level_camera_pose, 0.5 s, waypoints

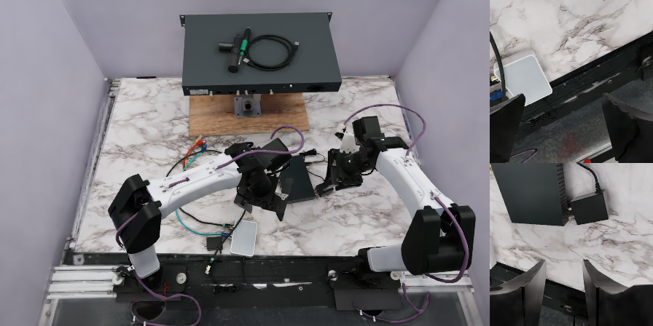R 262 852 405, -33 92 22, 94 32 9, 40. L 59 828 314, 31 95 2, 90 -29 -33, 89. Camera 965, 0 87 49, 100 0 0
R565713351467592522594532509040 L515707328531595502590471467089

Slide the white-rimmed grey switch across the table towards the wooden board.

L500723312500600498599499485090
